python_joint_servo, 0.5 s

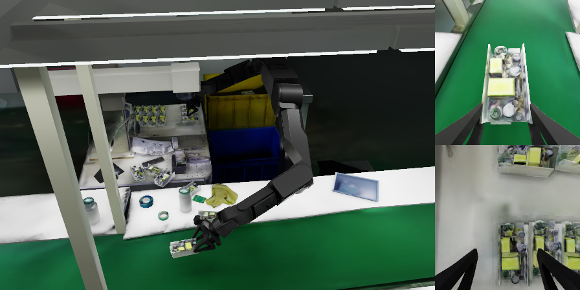R joints -15 59 33 -100 -61 -25 52, 420 -400 71, 48 -1 -88, 0 -100 1, 70. L joints 6 -58 0 59 55 -16 -25, 437 654 89, 78 14 -61, 17 -99 -1, 49. Camera 455 1631 1210, -9 -82 -56, -99 10 0
right.servo_j([-0.257, 1.022, 0.572, -1.742, -1.059, -0.442, 0.916])
right.gripper.move(0.070)
left.servo_j([0.100, -1.008, -0.004, 1.021, 0.957, -0.287, -0.444])
left.gripper.move(0.049)

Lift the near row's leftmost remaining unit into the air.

right.servo_j([-0.248, 1.024, 0.572, -1.734, -1.059, -0.440, 0.913])
right.gripper.move(0.071)
left.servo_j([0.250, -0.901, -0.115, 0.720, 0.849, -0.351, -0.290])
left.gripper.move(0.006)
